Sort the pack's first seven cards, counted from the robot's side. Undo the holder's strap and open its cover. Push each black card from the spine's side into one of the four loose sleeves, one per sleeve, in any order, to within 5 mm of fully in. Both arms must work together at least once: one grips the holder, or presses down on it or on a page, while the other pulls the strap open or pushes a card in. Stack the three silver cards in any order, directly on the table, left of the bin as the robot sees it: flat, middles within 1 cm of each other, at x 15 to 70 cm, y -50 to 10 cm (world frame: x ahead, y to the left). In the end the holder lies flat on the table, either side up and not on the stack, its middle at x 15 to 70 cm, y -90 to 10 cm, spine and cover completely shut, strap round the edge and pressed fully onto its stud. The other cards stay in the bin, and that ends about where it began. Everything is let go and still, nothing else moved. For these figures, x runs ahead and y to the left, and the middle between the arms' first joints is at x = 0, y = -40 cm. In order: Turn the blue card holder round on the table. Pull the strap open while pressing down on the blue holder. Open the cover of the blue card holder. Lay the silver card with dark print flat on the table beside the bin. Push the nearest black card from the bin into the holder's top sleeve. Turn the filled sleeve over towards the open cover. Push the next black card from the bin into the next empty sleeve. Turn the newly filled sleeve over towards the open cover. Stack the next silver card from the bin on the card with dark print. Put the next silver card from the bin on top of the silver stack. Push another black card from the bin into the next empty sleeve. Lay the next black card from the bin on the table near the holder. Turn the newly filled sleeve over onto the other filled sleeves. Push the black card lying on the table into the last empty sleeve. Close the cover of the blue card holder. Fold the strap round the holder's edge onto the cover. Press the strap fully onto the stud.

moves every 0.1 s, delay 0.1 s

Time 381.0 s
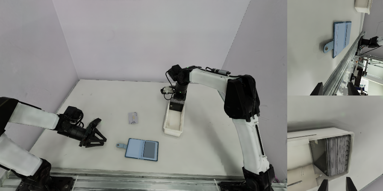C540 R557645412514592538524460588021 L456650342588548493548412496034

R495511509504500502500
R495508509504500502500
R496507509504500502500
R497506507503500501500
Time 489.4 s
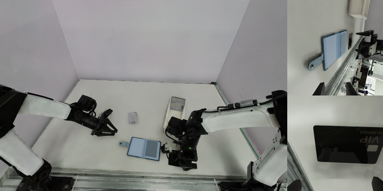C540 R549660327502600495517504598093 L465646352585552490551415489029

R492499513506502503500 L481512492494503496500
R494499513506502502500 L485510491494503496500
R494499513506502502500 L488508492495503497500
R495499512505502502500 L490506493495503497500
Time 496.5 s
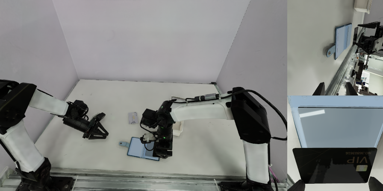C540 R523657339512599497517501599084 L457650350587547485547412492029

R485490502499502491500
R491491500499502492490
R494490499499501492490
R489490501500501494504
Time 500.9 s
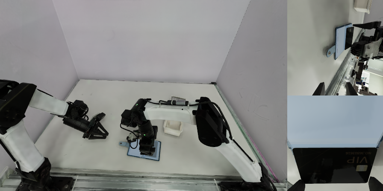C540 R513660341525597495518500598084 L457650350587548485547412492029

hold
hold
R500497500500500501490
R500497500
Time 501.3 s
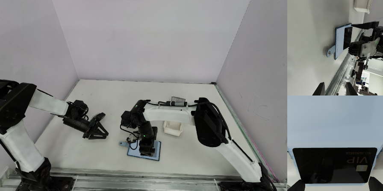C540 R513661341525597495518500598084 L457650350587548485547412492029

R500498500500500500504
R500498500
R500498500
R500498500500500501490
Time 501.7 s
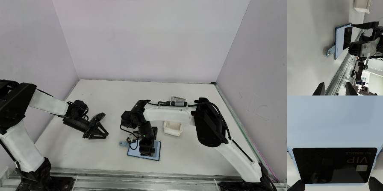C540 R513661341525597495518500598084 L457650350587548485547412492029

R500498500
R500498500500500500504
R500498500
R500497500
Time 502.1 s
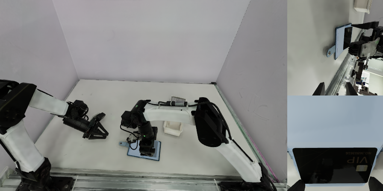C540 R513661341525597495518500598084 L457650350587548485547412492029

R500498500500500500490
R500498500
R500498500500500500504
R500498500
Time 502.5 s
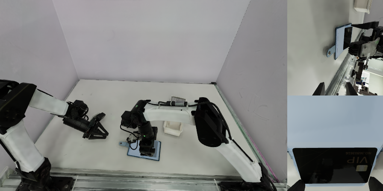C540 R513661341525597495518500598084 L457650350587548485547412492029

hold
R500499500500500500490
hold
R499500500500500500504
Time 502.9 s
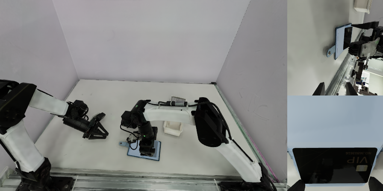C540 R513661341525597495518500598084 L457650350587548485547412492029

R497500501
R496500501
R493500501500500500490
R490502502
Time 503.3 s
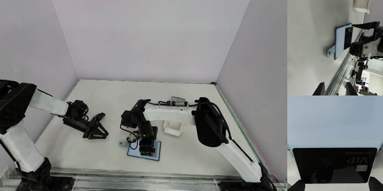C540 R512659341524597496518500598084 L457650350587548485547412492029

R492506501500500500504
R496510500
R500511499
R500511499499500498490
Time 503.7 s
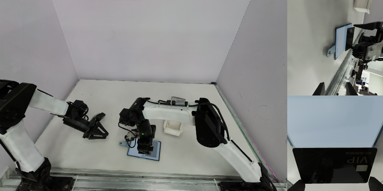C540 R510658342523597496518500598084 L457650350587548485547412492029

R500511499
R500510499499500498504
R499505500
R498501500500500500490
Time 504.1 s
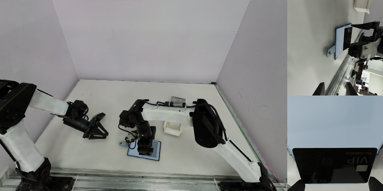C540 R511660342525597495518500598084 L457650350587548485547412492029

R498502500
R498502500500500501504
R498502500
R498501500
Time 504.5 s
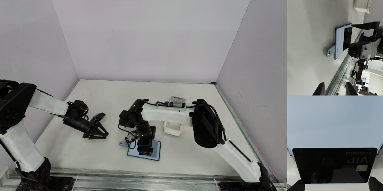C540 R511660342525597495518500598084 L457650350587548485547412492029

R499501501500500501490
R499501501
R499502501500500501504
R499501501
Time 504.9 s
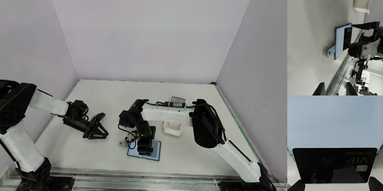C540 R511660342525597495518500598084 L457650350587548485547412492029

hold
R499501501500500500490
hold
R499498500500500500504
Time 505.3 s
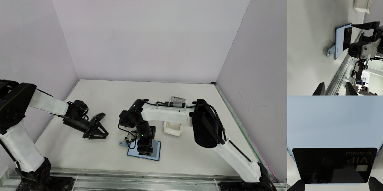C540 R511660342525597495518500598084 L457650350587548485547412492029

R499495500
R501493500
R502490500500500500490
R505489499
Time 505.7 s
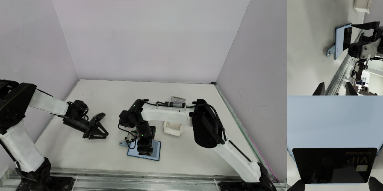C540 R511660342525597495518500598084 L457650350587548485547412492029

R508489499500500500504
R508489499
R510489498
R512489498500500499490
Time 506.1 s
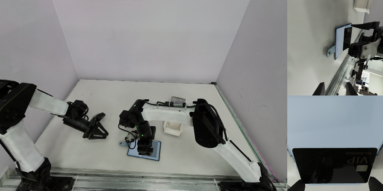C540 R511660342524597496518500598084 L457650350587548485547412492029

R512488498
R511488498500500499504
R510488499
R510488499
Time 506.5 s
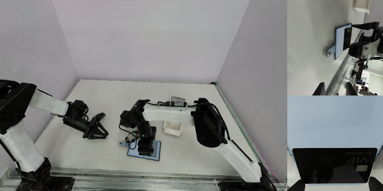C540 R511661341523597496518500598084 L457650350587548485547412492029

R510488499499500498490
R510488499
R509488499499500498504
R508488499
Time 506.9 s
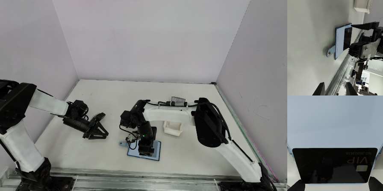C540 R512660341525597495518500598084 L457650350587548485547412492029

R504489500
R501491501501499501490
R499495501
R498499502501499501504
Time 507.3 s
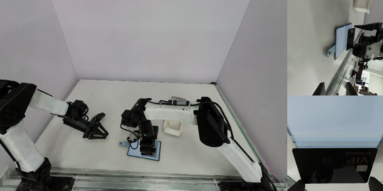C540 R514657340525597495518500598084 L457650350587548485547412492029

R499502501
R499503501
R499503501500500500490
R499503501
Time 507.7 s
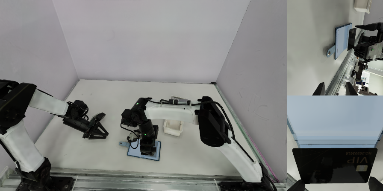C540 R514657340525597495517500598084 L457650350587548485547412492029

R499503502500500499504
R499504503
R499505503
R499506503500501499490
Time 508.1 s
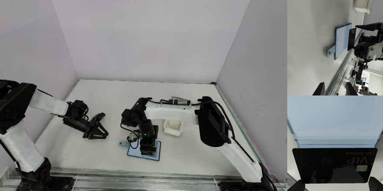C540 R514657340525597495517500599084 L457650350587548485547412492029

R499508502
R499509502500501499504
R499511502
R499512502
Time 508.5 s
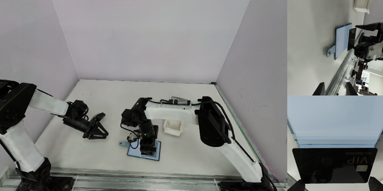C540 R514657340525597495517500599084 L457650350587548485547412492029

R499514502500501499490
R500515502
R500515502500501498504
R501514501
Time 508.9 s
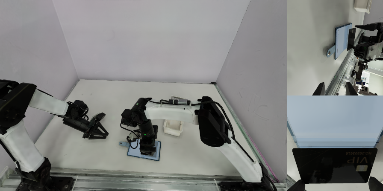C540 R513657341524597496517500599084 L457650350587548485547412492029

R501513502
R501513501499501498490
R501513501
R501512501499501498504
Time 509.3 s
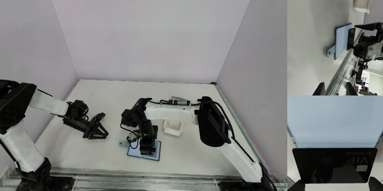C540 R513658341524597496517500599084 L457650350587548485547412492029

R501509501
R500505501
R500501501500501500490
hold
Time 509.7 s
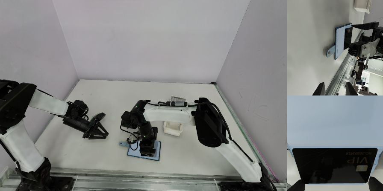C540 R513661341526596495517500599084 L457650350587548485547412492029

R500500501500501500504
R500501501
hold
R499502500500500500490
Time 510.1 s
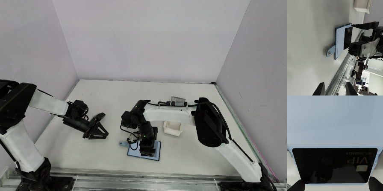C540 R513661341526597495517500598084 L457650350587548485547412492029

R497502500
R496501500500500500504
R494502501
R492501501
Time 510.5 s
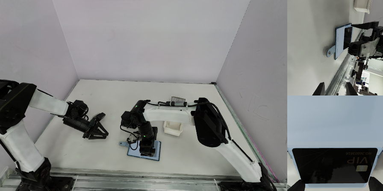C540 R513661341526596495517500598084 L457650350587548485547412492029

R490501501500500500490
R490502501
R491502501501500502504
R492502500
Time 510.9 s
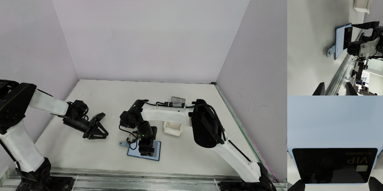C540 R513660341529596494518501598084 L457650350587548485547412492029

R491503501501499503500
R491503501501499503490
R491503501501499503490
R492503501501499503504
